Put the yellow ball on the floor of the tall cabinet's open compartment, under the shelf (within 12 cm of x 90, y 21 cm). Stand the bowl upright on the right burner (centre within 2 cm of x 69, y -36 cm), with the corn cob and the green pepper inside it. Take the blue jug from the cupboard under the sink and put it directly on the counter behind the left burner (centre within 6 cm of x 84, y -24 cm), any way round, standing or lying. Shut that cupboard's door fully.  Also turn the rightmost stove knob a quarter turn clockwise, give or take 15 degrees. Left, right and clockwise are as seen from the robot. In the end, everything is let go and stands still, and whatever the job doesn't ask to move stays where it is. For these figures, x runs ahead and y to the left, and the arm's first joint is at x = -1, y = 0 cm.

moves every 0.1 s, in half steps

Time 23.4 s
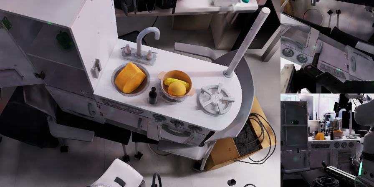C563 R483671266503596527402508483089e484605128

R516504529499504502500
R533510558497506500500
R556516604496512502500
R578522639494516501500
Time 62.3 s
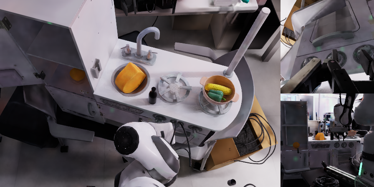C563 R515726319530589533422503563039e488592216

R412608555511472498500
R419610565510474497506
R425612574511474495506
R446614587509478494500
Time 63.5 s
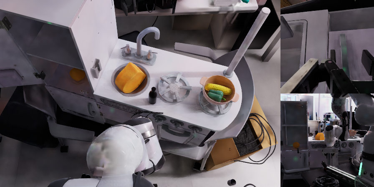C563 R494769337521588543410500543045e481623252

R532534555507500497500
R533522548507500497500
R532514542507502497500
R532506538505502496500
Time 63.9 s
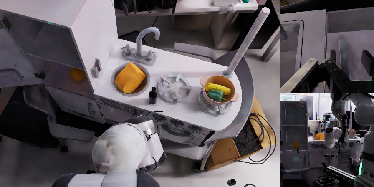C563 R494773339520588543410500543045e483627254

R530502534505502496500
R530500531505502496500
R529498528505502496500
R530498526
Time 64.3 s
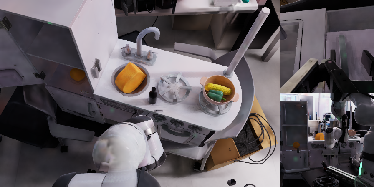C563 R494773340520588543410500543045e483628255

R530498526
R527498521504502498460
R521496512502500497460
R511496505501500498460
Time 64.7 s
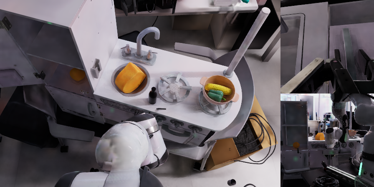C563 R498773343521587545410500544028e484629255

R503496500501500498468
R498496499500500500477
R503498495501500498486
R503498495501500498486
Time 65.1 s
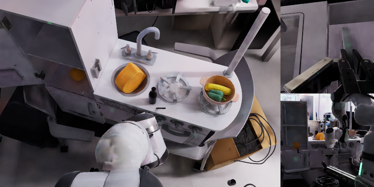C563 R497773343521587545410499543014e484629255

R505498496500500497486
R505498496
R504498498
R504498498
R504498498
R504498498
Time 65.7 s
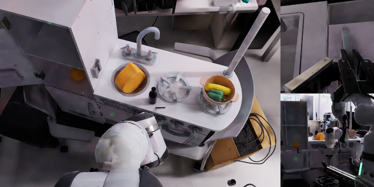C563 R497773343521587545410499543014e483629255

R504498498
R504498498
R504498498
R504498498
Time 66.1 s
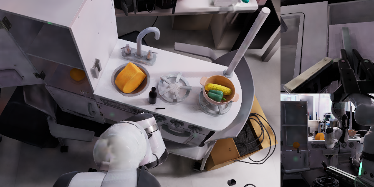C563 R497773343522587545410500543014e483629255

R504498498
R504498498
R490498473499512502490
R477500447496526502490
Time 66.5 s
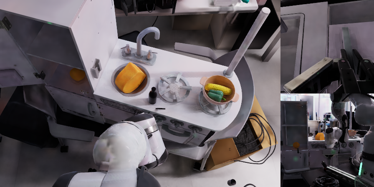C563 R497773342522587544411500545014e482628255

R457500423496538502490
R444500406493546503490
R430500401493548503490
R418500401494548505490
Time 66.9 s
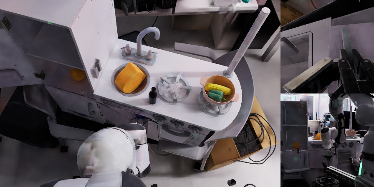C563 R491773333530588536423500564014e476623252

R409498406494546505490
R402498411493546507490
R393498419494546508490
R388498426496546509490
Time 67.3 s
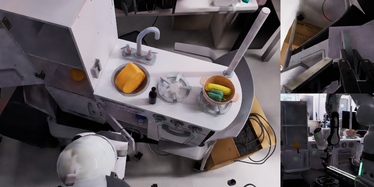C563 R479773322537589525441501581014e471619248

R383498437496544509490
R379498446497546510490
R375498458497546510490
R374498467499546509490
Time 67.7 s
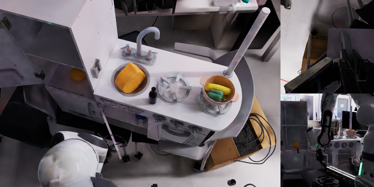C563 R465773315538591515462501593013e466618246

R375500480499546509490
R370500489499546509490
R369500498500544510490
R368500507501542508490
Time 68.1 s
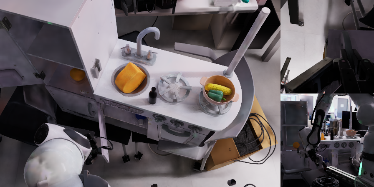C563 R452773313538592504486502599014e462620247

R376500515503536510490
R383500520503530510490
R397500520503522510490
R409500521503516510490
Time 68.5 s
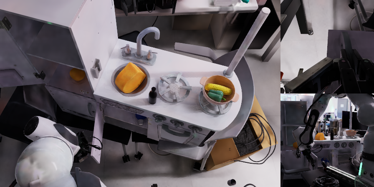C563 R443773313538593498502502600014e459623248

R423500519504510508490
R433500519504504508490
R438500518504500508490
R442500516504500508490
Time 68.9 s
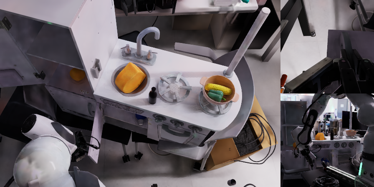C563 R441773314538593496505502600014e458624248

R442500516504500508490
R442500516504500508490
R451500514504498508490
R466500510503498507490
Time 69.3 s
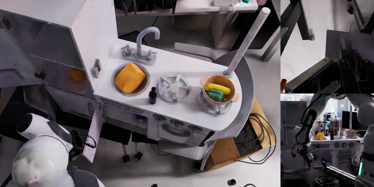C563 R435773315535593498505500600015e457625249

R481500506
R493500503
hold
hold
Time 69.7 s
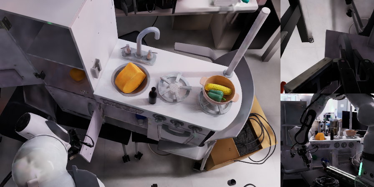C563 R433773316534594498505500600015e457626249

hold
R504500498
R504500498
R504500498
R504500498
R504500498
R504500498
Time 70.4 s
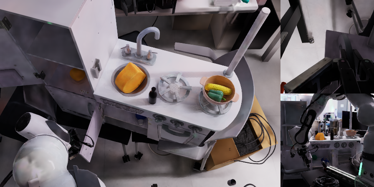C563 R433773316534594498505500600015e458626249

R504498498500498500531
R504494498500498500531
R504492498500500500531
R512488501501502498522
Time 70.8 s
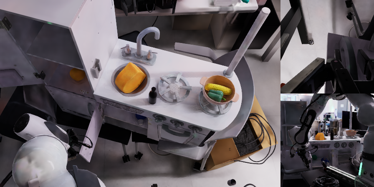C563 R431773315533594498503501600036e458625249

R495464511502504497514
R477440518502504497505
R472394519501504496500
R478356517500506493500
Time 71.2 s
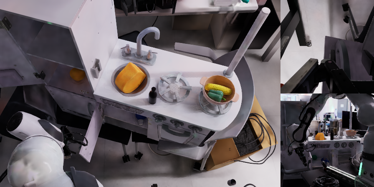C563 R426766317531595500501499600046e458622247

R512334511497498493500
R544326504495490497500
R589366495493472500500
R626410484490458503500
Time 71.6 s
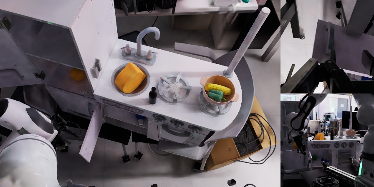C563 R426746321531595504492498600046e460612240

R648452478488448506500
R653476478490442510500
R650482482492438511500
R645480485495436511500
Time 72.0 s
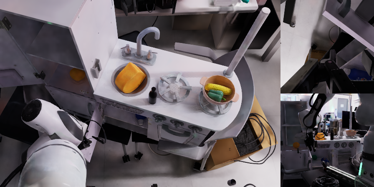C563 R446741320524597507462503592046e472603234

R639478488496436509500
R636476491494436508500
R629486498494436501500
R620498507495436497500
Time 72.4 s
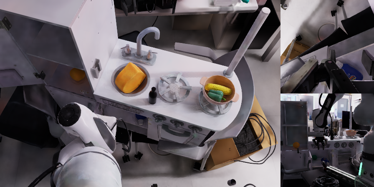C563 R468740320515598512428503569046e483599229

R603516517496438488500
R592532526498438479500
R578550538499442470500
R567568550499446463500
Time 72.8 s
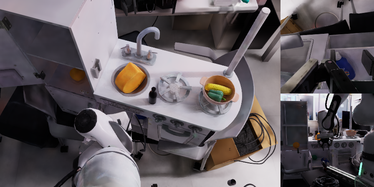C563 R480744322520597517409512540046e486601231

R558580563504450456500
R552588576505452452500
R548590585509456450500
R548588591513458448500
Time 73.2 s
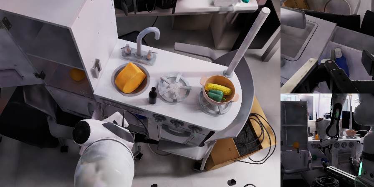C563 R484756327534591526406532512046e482609241

R548580591515462452500e417596576
R550572589515466454500
R544552580515476462500
R538536574515482469500
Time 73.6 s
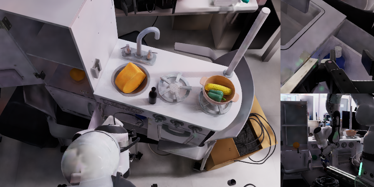C563 R487767332543583535412547495046e474619249

R535514564513492478500
R535496554513500485500
R534484549514504488500
R533480543513506489500
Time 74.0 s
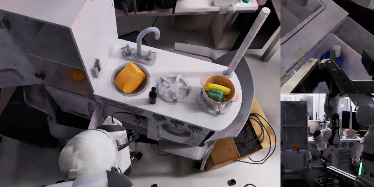C563 R488771335545581538415552490046e471623251

R531480539513506489500
R531482536511506491500
R525486530511506491500
R516492519507504493500
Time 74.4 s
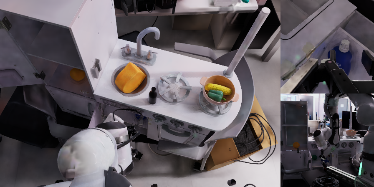C563 R491769339548578541416554494046e470624251

R507498510503502495500
hold
hold
hold
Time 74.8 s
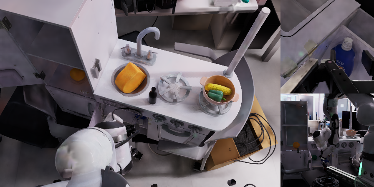C563 R492769340549576542417556495046e469625252

R502498497
hold
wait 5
R500524514504506505494
R500548532509510509494
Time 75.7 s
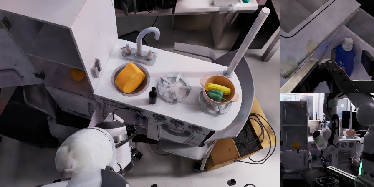C563 R492769340549576542417556495044e469625252

R511570547509510509495
R521590557507508507500
R528594557503504507500
R529592552501502506500
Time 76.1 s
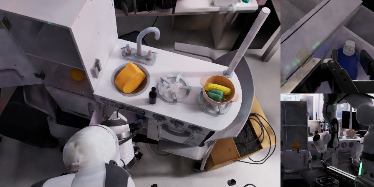C563 R496778346551575542417555502040e470634257

R524580546500500507500
R516570540501498508500
R507556535500498507500
R502544528500498507500
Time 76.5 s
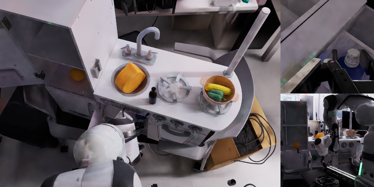C563 R500786351551575542417555503040e472643260

R497532522500498507500
R492526514500498507500
R490520510497498508500
R490518507497498508500
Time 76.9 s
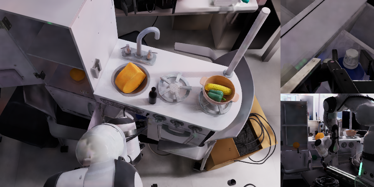C563 R501788352551575542417555503040e473646261

R489516505497498508500
R490516503497498508500
R493514503498498506500
R496510502
